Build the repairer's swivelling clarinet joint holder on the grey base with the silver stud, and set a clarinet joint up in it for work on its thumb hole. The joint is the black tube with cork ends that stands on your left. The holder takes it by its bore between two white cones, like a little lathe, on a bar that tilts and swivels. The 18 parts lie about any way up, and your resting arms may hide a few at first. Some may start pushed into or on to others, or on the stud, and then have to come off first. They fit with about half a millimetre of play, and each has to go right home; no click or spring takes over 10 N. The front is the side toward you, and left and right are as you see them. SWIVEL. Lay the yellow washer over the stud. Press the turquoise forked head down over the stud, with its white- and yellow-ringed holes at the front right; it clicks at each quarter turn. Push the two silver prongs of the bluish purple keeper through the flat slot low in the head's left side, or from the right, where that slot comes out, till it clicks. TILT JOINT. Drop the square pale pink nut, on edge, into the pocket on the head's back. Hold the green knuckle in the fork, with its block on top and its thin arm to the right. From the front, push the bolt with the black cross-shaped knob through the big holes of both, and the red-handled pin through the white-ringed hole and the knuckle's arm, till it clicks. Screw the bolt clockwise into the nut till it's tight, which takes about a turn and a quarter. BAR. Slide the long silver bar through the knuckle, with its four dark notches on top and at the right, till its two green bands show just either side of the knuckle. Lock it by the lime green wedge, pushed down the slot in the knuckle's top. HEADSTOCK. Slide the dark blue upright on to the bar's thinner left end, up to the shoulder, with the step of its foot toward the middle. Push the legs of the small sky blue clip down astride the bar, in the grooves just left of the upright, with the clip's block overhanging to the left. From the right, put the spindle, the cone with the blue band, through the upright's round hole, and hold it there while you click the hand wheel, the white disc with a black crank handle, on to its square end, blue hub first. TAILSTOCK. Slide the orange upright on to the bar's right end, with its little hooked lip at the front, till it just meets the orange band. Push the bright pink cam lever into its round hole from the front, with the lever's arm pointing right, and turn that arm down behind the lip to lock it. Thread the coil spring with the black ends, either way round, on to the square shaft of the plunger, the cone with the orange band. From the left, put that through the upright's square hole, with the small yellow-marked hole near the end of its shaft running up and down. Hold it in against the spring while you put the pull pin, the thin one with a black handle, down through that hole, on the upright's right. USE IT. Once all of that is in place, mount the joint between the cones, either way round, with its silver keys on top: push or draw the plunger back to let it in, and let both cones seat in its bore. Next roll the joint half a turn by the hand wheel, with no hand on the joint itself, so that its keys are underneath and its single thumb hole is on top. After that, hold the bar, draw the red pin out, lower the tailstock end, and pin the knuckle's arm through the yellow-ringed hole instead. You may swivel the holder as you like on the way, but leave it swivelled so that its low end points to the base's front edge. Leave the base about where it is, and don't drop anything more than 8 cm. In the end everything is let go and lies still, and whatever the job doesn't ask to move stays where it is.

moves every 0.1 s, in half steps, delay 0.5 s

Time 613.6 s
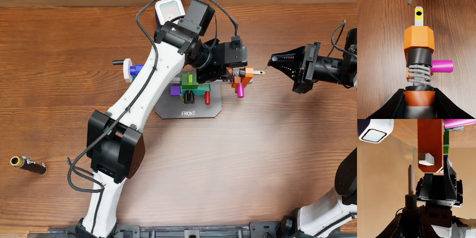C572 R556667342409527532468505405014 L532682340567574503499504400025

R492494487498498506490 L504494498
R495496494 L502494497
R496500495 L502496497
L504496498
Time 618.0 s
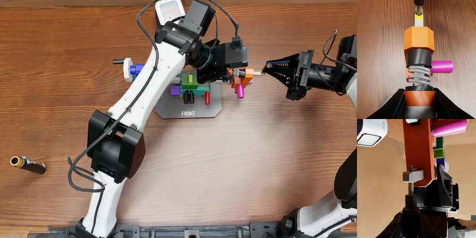C572 R554672340408524531468500405014 L533683340567574502499504400025

R500490500502500501490 L501494498
R500496500500500500490 L501494498
R500502500 L501494498
R500506500 L501494498
R500510500 L501494498
R500514500 L501494498
R500516500 L501494498
R498520499 L501494498
R498520499 L501494498
R498518499 L501494498
R498516499 L501494498
R498516499 L501494498
R498516499 L501494498
R498516499 L501494498
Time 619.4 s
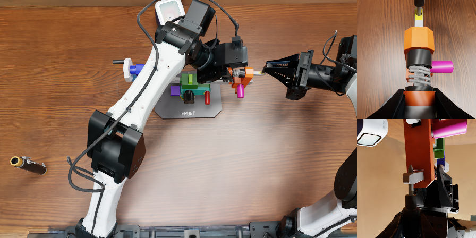C572 R554672340408524531468501405014 L533683340567574502499504400025

R500514500 L501494498
R500512500 L501494498
R500510500 L501494498
R500510500 L501494498
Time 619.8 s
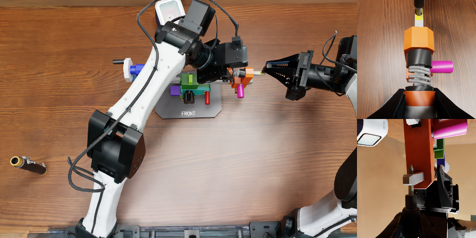C572 R554672340408524531468501405014 L533683340567574502499504400025

R500508500 L501494498
R500504500 L500496500
L498496499
L498496499
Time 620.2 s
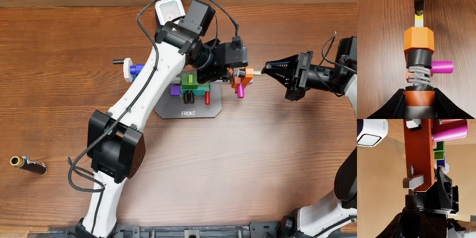C572 R554673340408524531468501405014 L533682340568574502499504400025

L498496499
R500500500500500500526 L497496501
R500500500500500500526 L496496502
R500500500500500500520 L496496502
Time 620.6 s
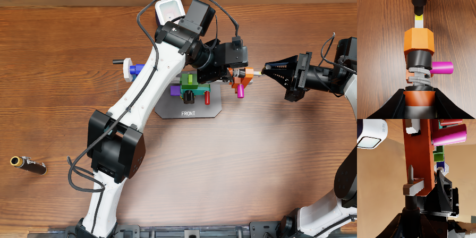C572 R554674340408524531468500405014 L533682340568573502499504400025

L496496502
R506496499 L503494495499502497490
R511494498502502501500 L513492487499506494490
R518490498502504501500 L502494489499504494490
R522486496 L492494494
R528484495504506501500 L483496496
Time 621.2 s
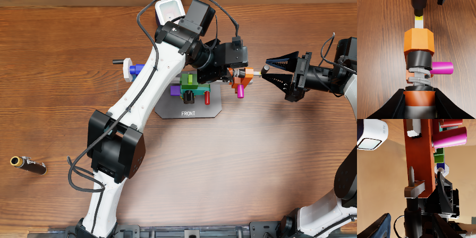C572 R554675340408525531468500405039 L533682340568573502498504400025

R530480499510506500500 L477498499
R522478500510504500500 L478498497
R517478500507504500500 L473500501499498502490
R517476500507502500500 L469502503499494504490
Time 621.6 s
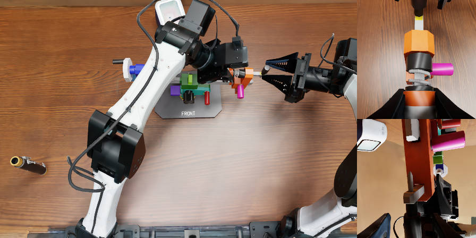C572 R554675339408526531468498405039 L533682340569573501497504400025

R516474499507502500500 L466502503499494504490
R515474503510502500500 L461504507500492507490
R512474508513502499500 L456504511502490508490
R512474508510502500500 L457504514503490509490
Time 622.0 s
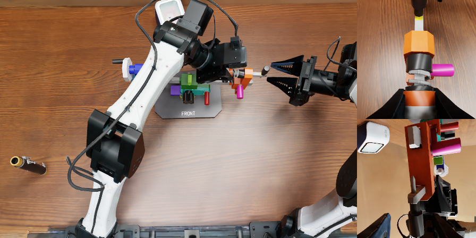C572 R557676339409526533466497406039 L533682339570571500495504400025

R510474507509502501500 L458504512503490509490
R510474507509502501500 L460502512503490509490
R507476507507502500500 L462502510503490509490
R504480505506500502500 L460500512503490509490
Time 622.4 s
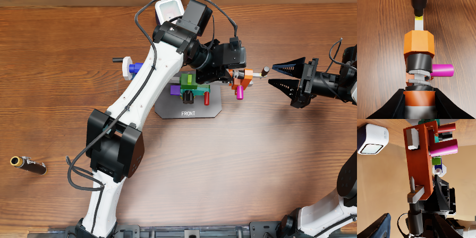C572 R558676337409526533465496406039 L533682339571570498494503400025

R502484501 L460500512503490509490
R500488500 L467502513503490509490
R498494499 L477502509503492509490
L487502505503496507490
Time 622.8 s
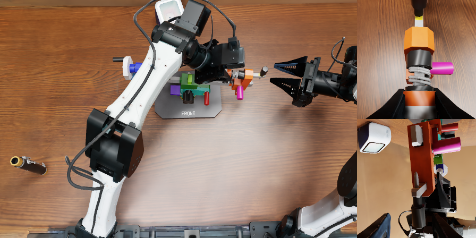C572 R560675338410526534465498407039 L532682339571570498494503400025

L489504505501496506490
L492504504
L495504504
L496502502
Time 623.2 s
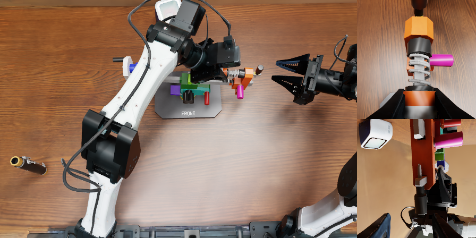C572 R560673339409525534465500406039 L529682340570571500497503400025

hold
hold
L500500500500500500522
L502500501500500500522
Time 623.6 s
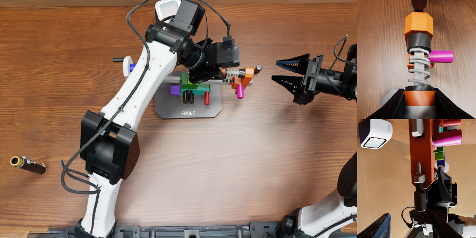C572 R560673339409524534465500406039 L528682340569573502498504400026

L500500500500500500518
L498504503
L497506505
L498506503
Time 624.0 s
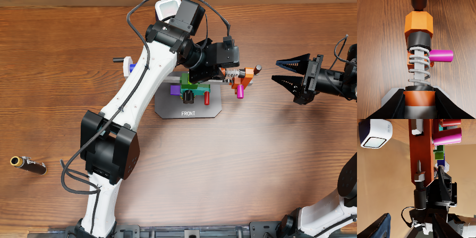C572 R560673339409524534465500406039 L528682340568573502498504400027

L498506503
L498506503
L498506503
L498506503
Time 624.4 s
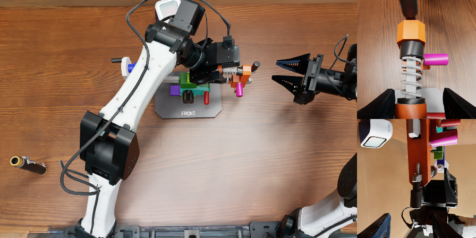C572 R560673338409524534465500406039 L528681340569572501497504400046

L498504503
L501504503
L501504503
hold
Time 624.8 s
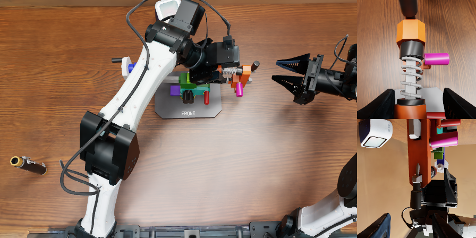C572 R560673338409524534465500406039 L528681340569572501498504400046

hold
hold
R507498493 L493492503
R512492486501498496500 L483484503
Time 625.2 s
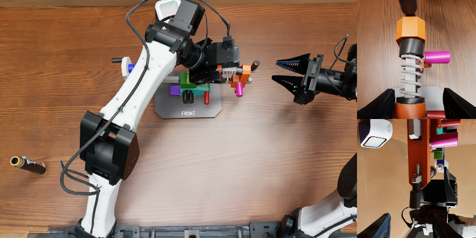C572 R560673338409524534465500406039 L528681340568573502498504400046

R501468491512494486467 L475474505
R493444503524488475467 L466468508
R478436497529482464486 L459462511
R470432491532478457500 L457460509
R464458485533476452500 L457456502
R469482486533476452500 L453448497505502496500
R476508486529478454500 L451438483506502495515
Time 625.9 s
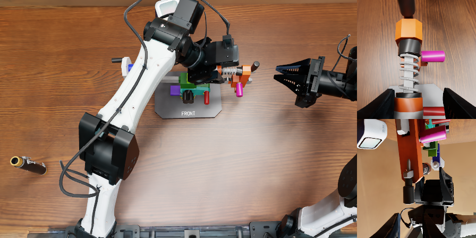C572 R560670336409526532466497406013 L526679339567574501498503400046

R482518488525480456500 L449426472507502493515
R488520489520484463500 L452422467507502493507
R491520492521486466500 L446432458508500498500
R490522493521484466500 L438448455508498503500
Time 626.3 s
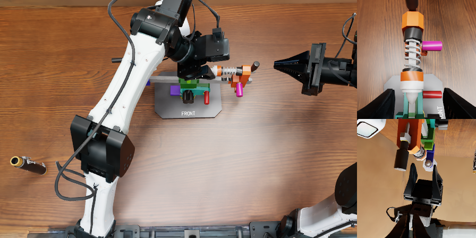C572 R554658334411537527477516404004 L520674339566575500499502400046

R490528493521484466500 L430460447504496508500
R490536493519482465500 L417490455501492520500
R493540493519484465500 L412518466500490529500
R495540494518484466500 L415534478499490530500
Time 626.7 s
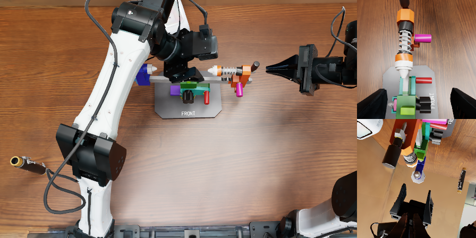C572 R550659331417550524491529405004 L512665335566575501499502400060

R497542493519484465500 L411544481498488535500
R497542493520482463500 L406546482497488539500
R499540494518484466500 L416538481498488535500
R501538496518484466500 L413536482498488538500
